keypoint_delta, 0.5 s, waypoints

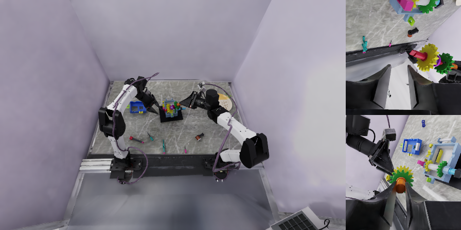R 70 674 513, -80 23 55, 50 77 41, 18. L -83 733 492, 61 79 -5, 71 -51 49, 33. Camera 937, 1 85 53, 100 -2 0

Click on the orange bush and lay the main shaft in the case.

R497501547510569475492546442 L516506483491505532469514578
